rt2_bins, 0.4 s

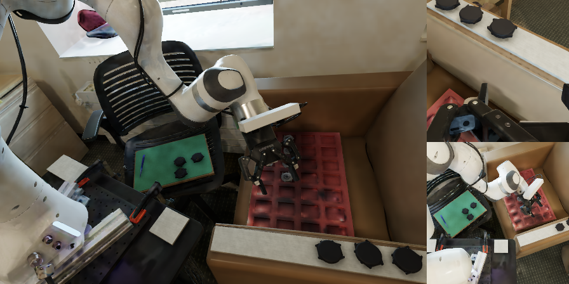R 348 -421 10, -49 -61 -62, -80 59 4, 84. Camera 21 -546 545, 52 48 -71, 52 -83 -19

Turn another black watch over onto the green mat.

0 115 98 139 96 146 121 12
